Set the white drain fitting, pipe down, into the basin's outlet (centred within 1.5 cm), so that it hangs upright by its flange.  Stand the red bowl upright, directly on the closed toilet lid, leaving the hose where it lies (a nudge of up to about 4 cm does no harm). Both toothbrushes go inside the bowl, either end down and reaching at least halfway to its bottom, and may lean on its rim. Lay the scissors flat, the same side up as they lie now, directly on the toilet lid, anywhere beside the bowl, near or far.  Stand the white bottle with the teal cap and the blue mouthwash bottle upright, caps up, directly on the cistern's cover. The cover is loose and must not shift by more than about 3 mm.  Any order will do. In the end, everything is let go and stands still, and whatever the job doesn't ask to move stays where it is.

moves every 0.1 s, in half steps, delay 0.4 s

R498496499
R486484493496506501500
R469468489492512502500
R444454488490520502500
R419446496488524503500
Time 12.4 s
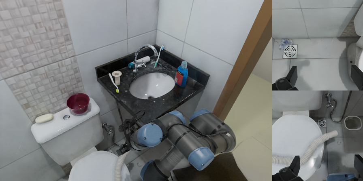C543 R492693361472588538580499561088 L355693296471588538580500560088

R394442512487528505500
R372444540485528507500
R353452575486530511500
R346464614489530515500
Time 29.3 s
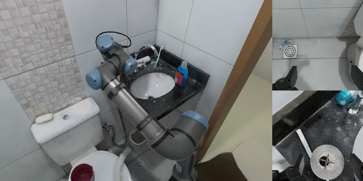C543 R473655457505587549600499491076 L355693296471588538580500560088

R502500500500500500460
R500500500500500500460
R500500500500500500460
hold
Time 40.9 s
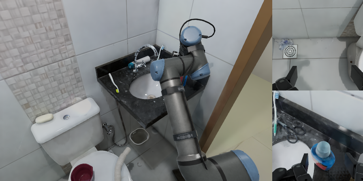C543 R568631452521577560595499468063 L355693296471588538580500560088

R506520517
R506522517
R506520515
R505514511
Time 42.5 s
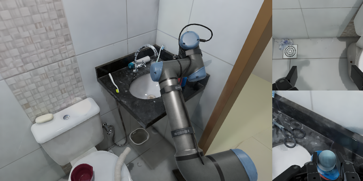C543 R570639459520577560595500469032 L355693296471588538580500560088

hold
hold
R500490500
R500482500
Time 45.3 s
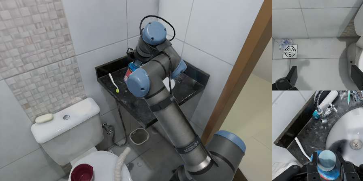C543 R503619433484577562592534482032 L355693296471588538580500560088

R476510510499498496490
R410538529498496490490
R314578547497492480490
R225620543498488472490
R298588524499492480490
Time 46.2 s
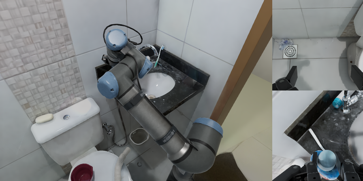C543 R469634439490580560597522487032 L355693296471588538580500560088

R333590442509488484490
R325596434510488483490
R422544467506494492490
R482510492
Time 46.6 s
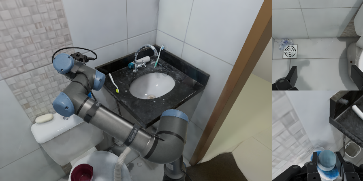C543 R430653435497578562599509494032 L355693296471588538580500560088

hold
hold
hold
R500510502
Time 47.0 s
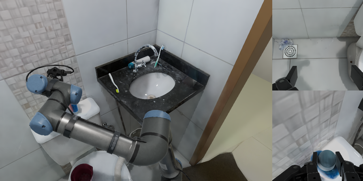C543 R407665426499576566600502500032 L355693296471588538580500560088

R500518502
R500526500
R502522500
R502520500
R502516500
R502506500
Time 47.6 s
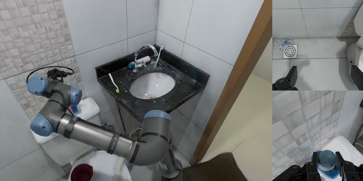C543 R407668426499576565600502500032 L355693296471588538580500560088

hold
R502500500500500498522
R502500500500500498522
R502500500500500500522
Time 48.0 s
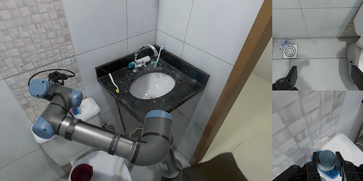C543 R407671426499576565600502500032 L355693296471588538580500560088

R500500500500500500517
hold
hold
hold
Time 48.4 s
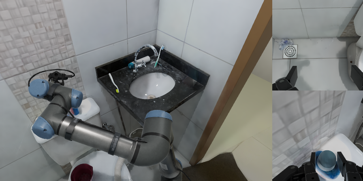C543 R407671426499576565600501500044 L355693296471588538580500560088

hold
hold
hold
hold
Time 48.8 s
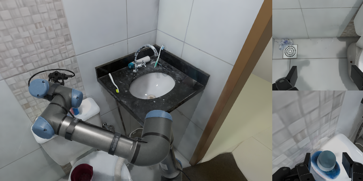C543 R407671426499576565600501500055 L355693296471588538580500560088

hold
R501494494
R501486487
R500478482
R499474480
R501472477500500502494
R501472477500500502494
R501474479500500502482
R500476484500500500487
R500484490500500500488
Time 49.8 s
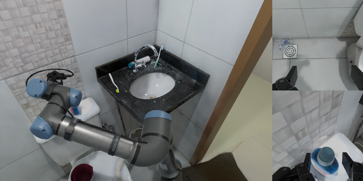C543 R407668423500576565600501500055 L355693296471588538580500560088

R499490496
hold
hold
R502498500500496502500
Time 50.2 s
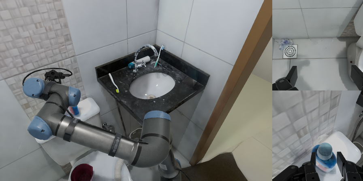C543 R407664420500576565600501500037 L355693296471588538580500560088

R506496501499486502500
R513492501499472502500
R521488503499460504500
R526486504503456505500
R528486504505460505500
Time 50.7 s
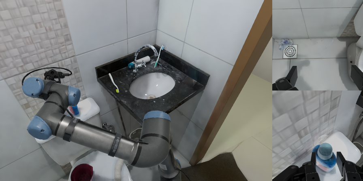C543 R407664420498576565600502501036 L355693296471588538580500560088

R519488502507474503500
R511492502502488501500
R504496501
hold
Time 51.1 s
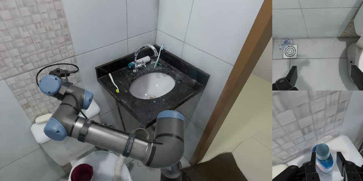C543 R410662420481575563597504524036 L355693296471588538580500560088

hold
hold
R515502513
R554504547497498497500
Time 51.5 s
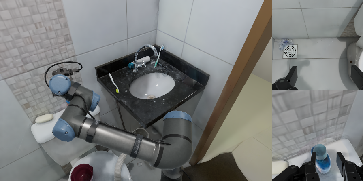C543 R412661420475574563595505532036 L355693296471588538580500560088

R607506588495498495500
R655508620494496493500
R685508628494494493500
R698506619497492495500
R691500598497492497500
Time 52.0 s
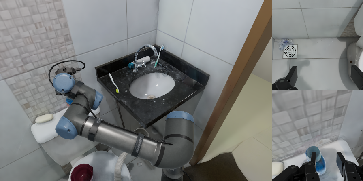C543 R417662425476575562594504533036 L355693296471588538580500560088

R660500570500494498500
R606498543
R547500518
R512498506
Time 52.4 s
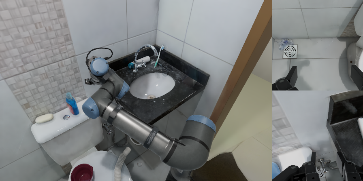C543 R445663445477578559593501536036 L355693296471588538580500560088

hold
hold
hold
R499504504502500500493
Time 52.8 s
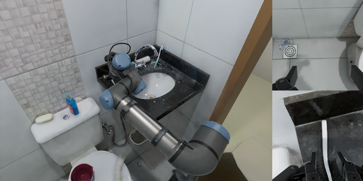C543 R467663454476578558592500538036 L355693296471588538580500560088

R496510509502500500493
R495518513502500500493
R491522516
R493524516
R491524516
R493524516
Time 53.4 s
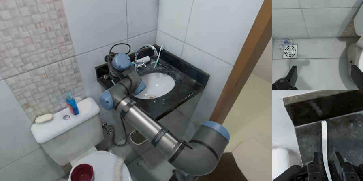C543 R467664455476577558592500538030 L355693296471588538580500560088

R493522516
R495520513
R496516511
R497510507498500499471
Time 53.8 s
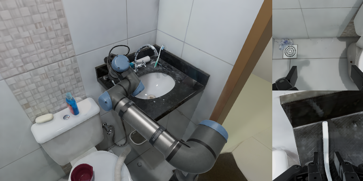C543 R465667457476577559592500538029 L355693296471588538580500560088

R499506504498500499471
R500502502500500500472
R502502500500500500488
R502502500500500500492
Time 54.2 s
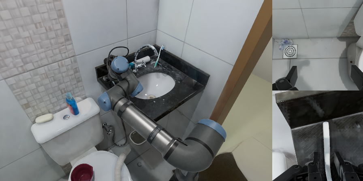C543 R464670460476577559592500538029 L355693296471588538580500560088

R502502500500500498492
R500502502500500500492
hold
hold
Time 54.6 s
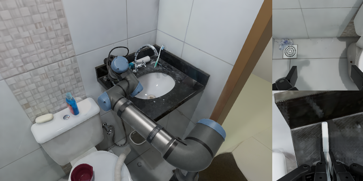C543 R464671460476578558592500538009 L355693296471588538580500560088

hold
hold
R499494496
R501486494
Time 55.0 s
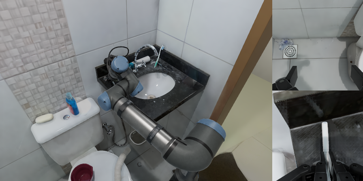C543 R464671460476578558592500538009 L355693296471588538580500560088

R502478489
R504472489
R505468487
R506468488
R504470489
R502474491
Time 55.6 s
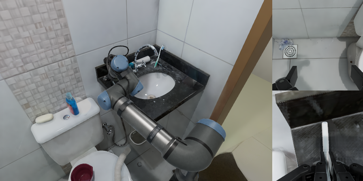C543 R465669459476578558592500538009 L355693296471588538580500560088

R503484493
R501490496
R501494498
R500494498
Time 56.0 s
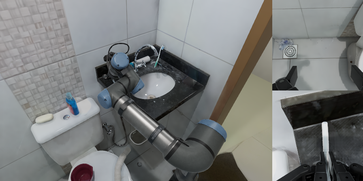C543 R465665458476578558592500538009 L355693296471588538580500560088

R500496498
R500496498
hold
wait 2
R472504439495488503492
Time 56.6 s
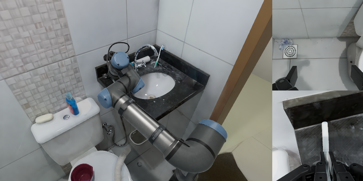C543 R466664457476578558592500538009 L355693296471588538580500560088

R426522304481458508492
R403542179469432509492
R438534258477448507492
R472526334484466504492
R494514440494488501492
R495510450494490499492
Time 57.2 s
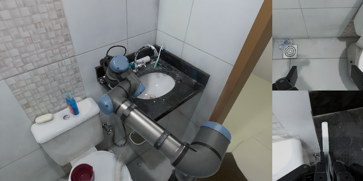C543 R461664446470579553589503546009 L355693296471588538580500560088

hold
hold
hold
hold
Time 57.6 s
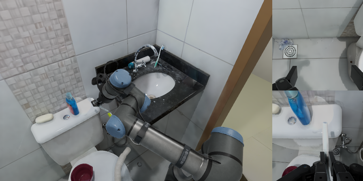C543 R452670407455583532573513568009 L355693296471588538580500560088

hold
R464556476492492492492
R389692402472472469492
R394680407475474471492
R378778329460462452492
R437668387476478469492
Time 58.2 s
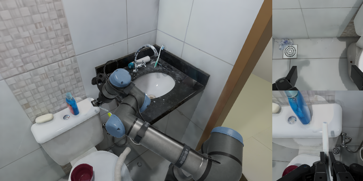C543 R451670407456584531572513568009 L355693296471588538580500560087

R430798284460462442492
R476660378478480468492
R494744306467468448492
R518656366479480464492
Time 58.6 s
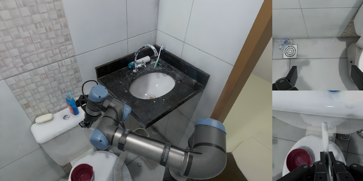C543 R433707387471595508562512577009 L355693296471588538580500560087

R519634385485482469492
R507532470496496491492
hold
hold
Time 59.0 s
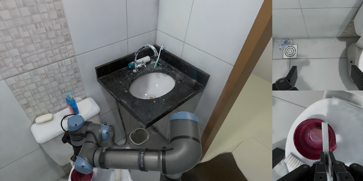C543 R427739364493599491553512584009 L355693296471588538580500560087

hold
hold
R496508501
R494516501
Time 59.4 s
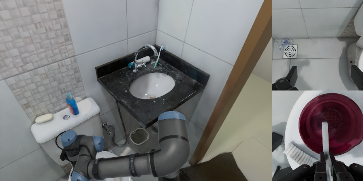C543 R430755349508598483548511587009 L355693296471588538580500560087

R490526502
R492528502
R490530502
R492528502
R493530504
R493530504
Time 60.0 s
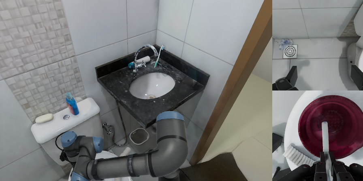C543 R429758349508598483548511587009 L355693296471588538580500560087

R493530504
R493528504
R495526503
R495524503
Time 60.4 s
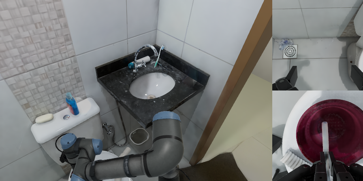C543 R427763350508598483548511587009 L355693296471588538580500560087

R496514501
R498506500
R500500500500500500517
R500500500500500500517
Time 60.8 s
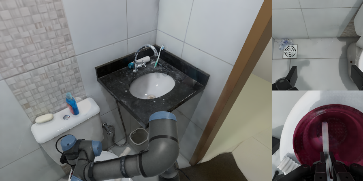C543 R426768350508598483548511587009 L355693296471588538580500560087

R500500500500500500517
R500500500500500500507
hold
hold
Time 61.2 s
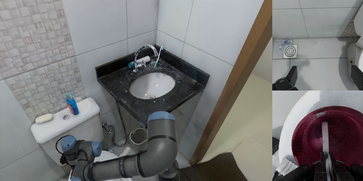C543 R425769350508598483548511587009 L355693296471588538580500560087

hold
hold
hold
hold
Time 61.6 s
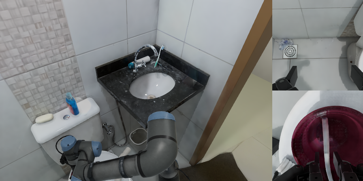C543 R425769350508598483548511587026 L355693296471588538580500560087

hold
R500494502
R499486502
R499476504
R497472505
R497470507
R497472505
R497470505500500502505
R499472504500500502505
R499474504500500500511
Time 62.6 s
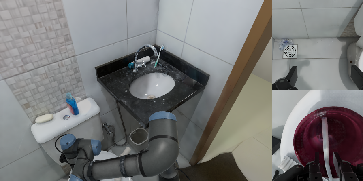C543 R425766351508598483548511587026 L355693296471588538580500560087

R499478504500500500506
R499484502500500500506
R500492502
hold
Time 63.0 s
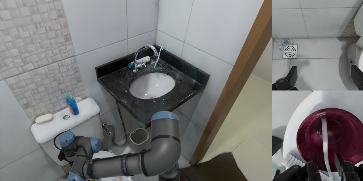C543 R425761352508598483548511587030 L355693296471588538580500560087

hold
hold
R502476518501506506500
R510414563502522518500
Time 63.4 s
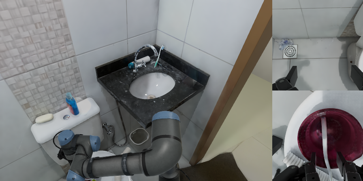C543 R424759352508598483548511587037 L355693296471588538580500560087

R533326624502542536500
R574246670504560552500
R564316619505542538500
R601298616507548541500
R638280610510552545500
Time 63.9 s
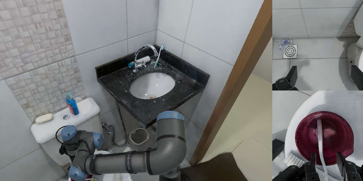C543 R425754356504599484551512585037 L355693296471588538580500560087

R627300598509546541500
R631328562510540535500
R626356539509534531500
R634350537509536531500
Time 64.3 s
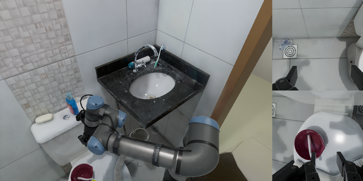C543 R440712383470595492571528564037 L355693296471588538580500560087

R562434510505516513500
R515484501
hold
hold
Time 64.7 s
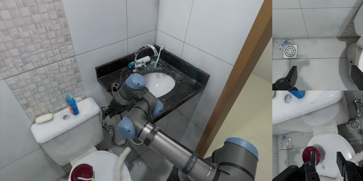C543 R466678396448585510578543546037 L355693296471588538580500560087

hold
R503490514500502502500
R519464549503512505500
R548424602508526508500
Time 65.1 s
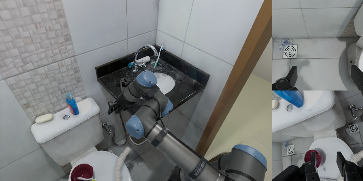C543 R471673396446583513578545543037 L355693296471588538580500560087

R583390647513540511500
R621366679517550512500
R661354691519556512500
R695348689523560511500
R636402616514538507500
R648410599515536505500
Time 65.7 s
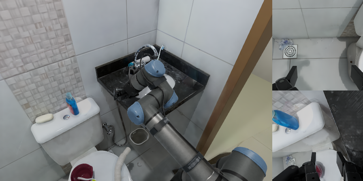C543 R480659415445579527582547532037 L355693296471588538580500560087

R664408587515538505500
R717384604521550503500
R678412570515538503500
R618444539510524500500
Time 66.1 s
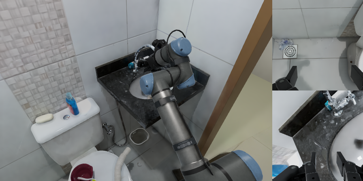C543 R509636443452571552586550511037 L355693296471588538580500560087

R555476514504510499500
R513496503
hold
hold
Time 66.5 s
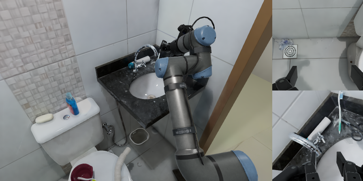C543 R541619458466564569586551495037 L355693296471588538580500560087

hold
R499520533500502498500
R499572611497508488500
R493640699497514478500
R485692746495518470500
R486636661497510480500
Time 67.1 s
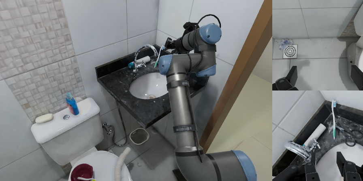C543 R545618460468563571586551493037 L355693296471588538580500560087

R485624631498510482500
R487586585499506486500
R488574573499506488500
R496520519
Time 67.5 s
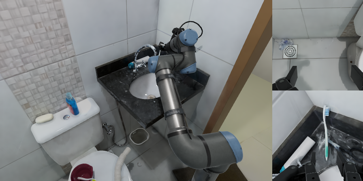C543 R544642492482568572591539485037 L355693296471588538580500560087

hold
hold
hold
R497506505500500502492
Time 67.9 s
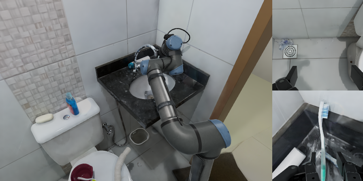C543 R542656507491569572593532481037 L355693296471588538580500560087

R494512512500500502492
R492520520500498500492
R495524524
R495516515
R497514513
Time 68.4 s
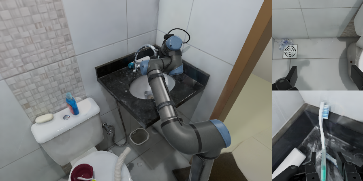C543 R542657507490569572593532482033 L355693296471588538580500560087

R497514515
R498516517
R499514515
R499512513
